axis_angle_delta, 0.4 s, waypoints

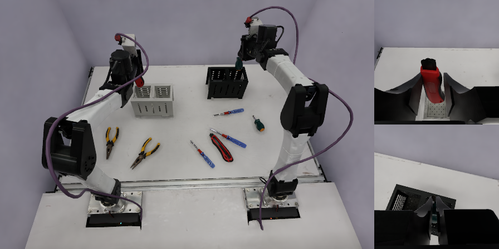R 593 -235 243, 87 23 -43, 26 -97 -1, 6. L 493 232 280, 98 0 -19, 0 -100 0, 35. Camera -172 47 858, 53 -3 -85, -3 -100 2

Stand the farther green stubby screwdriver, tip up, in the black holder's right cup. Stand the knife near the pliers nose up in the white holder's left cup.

right position: 0.0 0.1 -4.8; rotation: 0.15 -0.89 -0.44 1.2; gripper: 0.0
left position: -0.4 -0.2 -5.5; rotation: -0.05 -1.00 -0.08 1.3; gripper: 0.0
